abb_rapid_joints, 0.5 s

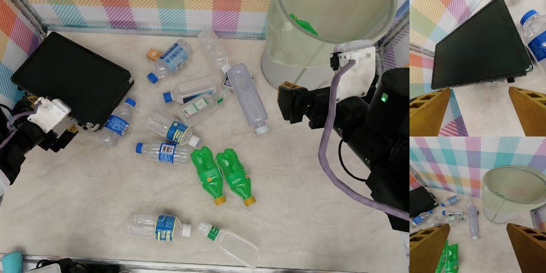R joints 16 78 84 -35 0 0, 399 -188 339, 83 25 -49, 29 -96 0, 93. L joints 22 90 49 -4 19 58, 403 406 98, 74 -6 -67, -49 -73 -48, 92. Camera 157 -6 753, 30 1 -95, 5 -100 0
T_ROB_R: MoveAbsJ [16.5,77.6,83.7,-35.2,-0.2,-0.5], vmax, fine, tool0;
T_ROB_R: g_MoveTo 92.7;
T_ROB_L: MoveAbsJ [21.6,89.9,49.4,-4.1,19.1,57.9], vmax, fine, tool0;
T_ROB_L: g_MoveTo 92.2;

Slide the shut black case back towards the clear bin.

T_ROB_R: g_MoveTo 93.0;
T_ROB_L: MoveAbsJ [11.9,97.9,53.1,1.5,10.7,47.6], vmax, fine, tool0;
T_ROB_L: g_MoveTo 93.0;
